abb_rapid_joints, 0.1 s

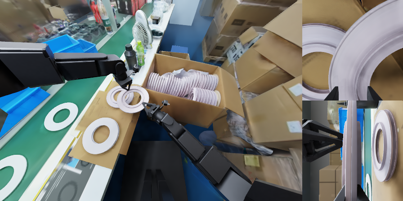R joints 3 11 39 -97 -97 2 9, 450 64 96, 66 75 -1, -1 -1 -100, 8. L joints 75 -39 -100 93 81 6 -71, 552 176 126, -1 -3 -100, -76 -65 3, 28. Torso joints 40. Base. Camera 218 25 543, 50 0 -87, 0 -100 0
T_ROB_R: MoveAbsJ [2.7,10.8,39.5,-96.5,-96.6,1.7,8.7], vmax, fine, tool0;
T_ROB_R: g_MoveTo 8.2;
T_ROB_L: MoveAbsJ [75.2,-39.3,-99.7,92.9,81.0,6.3,-70.6], vmax, fine, tool0;
T_ROB_L: g_MoveTo 28.2;
Set_torso [40.1];
Set_base [0.0,0.0,0.0];

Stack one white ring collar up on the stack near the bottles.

T_ROB_R: g_MoveTo 0.0;
T_ROB_L: MoveAbsJ [74.2,-38.7,-99.8,92.0,80.4,6.3,-69.6], vmax, fine, tool0;
T_ROB_L: g_MoveTo 27.8;
